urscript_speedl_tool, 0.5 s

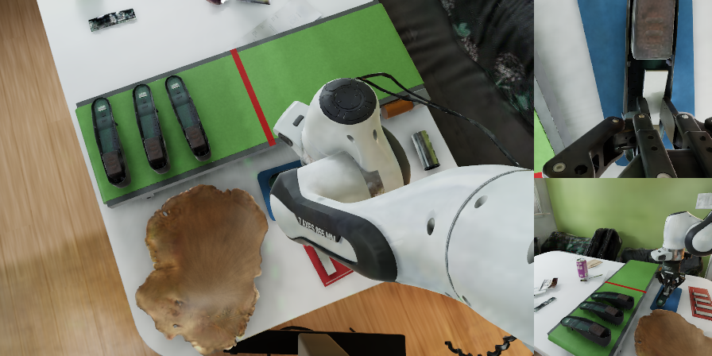R 106 796 203, 1 100 -2, 13 -2 -99, 18. Camera 854, 1 97 24, 100 -1 0

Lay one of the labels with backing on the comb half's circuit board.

speedl(in_tool([-0.001, 0.000, -0.001, 0.00, 0.01, -0.01]), a=5)
rq_move(254)
